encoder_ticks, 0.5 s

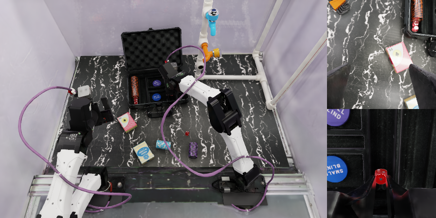R joints 36 133 110 -37 16 25, 459 -8 47, 56 7 -83, 12 -99 0, 16. L joints -4 41 45 -36 -9 -14, 249 302 206, 84 9 -53, 19 -97 13, 91. Camera -177 18 954, 51 2 -86, 0 -100 -2
2459,3557,3299,1629,2228,2336,16,1998,2512,2559,1633,1947,1886,91

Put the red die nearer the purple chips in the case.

2460,3557,3294,1634,2230,2334,30,1998,2512,2559,1633,1947,1886,91
